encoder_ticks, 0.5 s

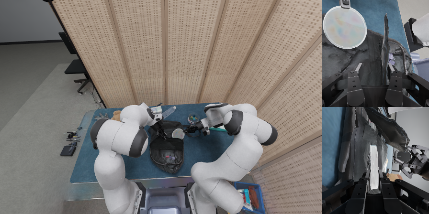R joints -44 33 27 -126 44 107 74, 434 -179 103, -21 91 -36, -8 35 93, 13. L joints -61 13 44 -136 -55 115 62, 373 -1 137, -38 -54 -75, -91 5 42, 44. Camera -114 -11 1091, 64 3 -77, 1 -100 -3
1546,2427,2360,614,2547,3262,2888,13,1351,2198,2554,500,1428,3354,2751,44

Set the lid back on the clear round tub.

1530,2416,2360,658,2546,3217,2923,0,1351,2198,2554,500,1428,3354,2751,44
